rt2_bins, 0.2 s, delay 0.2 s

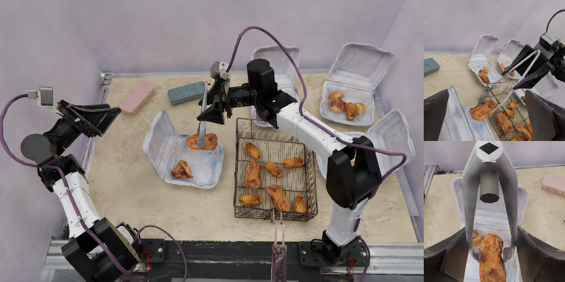R 347 84 291, -1 99 -15, 100 0 -7, 52. L 292 317 376, 80 -59 13, -54 -62 57, 87. Camera -157 3 986, 50 6 -87, 3 -100 -5

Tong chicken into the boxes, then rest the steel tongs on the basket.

0 127 134 106 128 129 134 181 128 128 128 128 128 128 0
